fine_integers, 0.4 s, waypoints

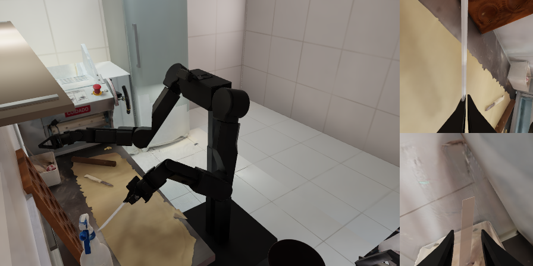R 680 -388 151, 98 -17 -11, -20 -91 -37, 36. L 475 144 89, 64 -40 -65, 36 -59 72, 2. Camera 733 1026 867, -50 -72 -48, -82 57 0
67998,-38760,15148,-21551,6084,-20044,3578,47544,14417,8948,22371,8158,6741,192

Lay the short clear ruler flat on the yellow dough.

68007,-38762,15116,-21557,6094,-20034,3577,46759,16824,7453,21968,9977,5422,0
